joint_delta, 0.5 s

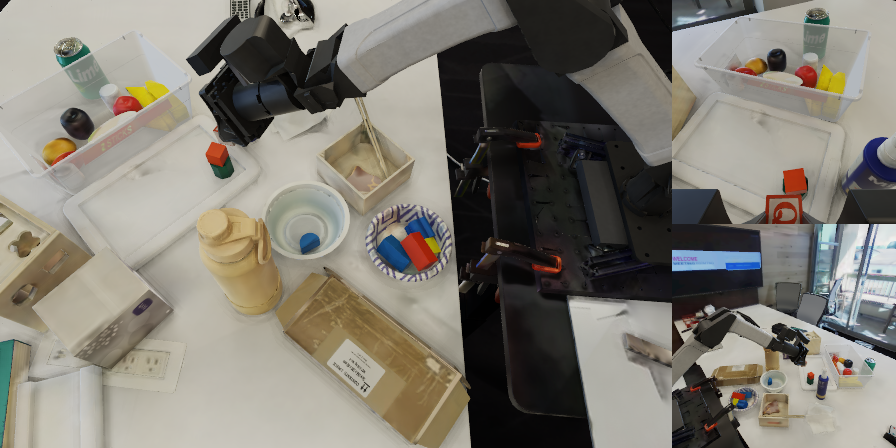R joints -7 143 102 5 8 11, 622 -97 167, 78 -25 -57, -35 -93 -8, 25. Camera 424 341 723, 3 -45 -89, -100 -7 0

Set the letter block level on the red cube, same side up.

R482594559613468405475
